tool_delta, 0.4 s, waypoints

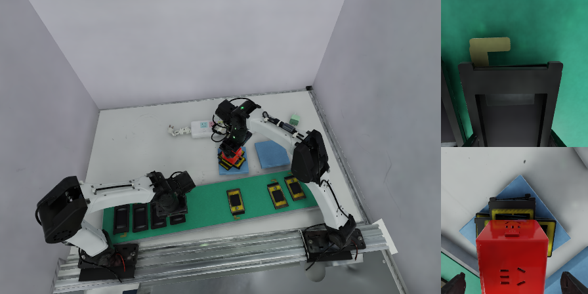R 32 848 544, -12 99 8, 60 1 80, 83. L -189 910 305, 4 100 2, 98 -4 18, 57. Camera 967, -2 84 55, 100 3 0

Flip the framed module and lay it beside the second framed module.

R502499524499501501499 L503505512503498501484
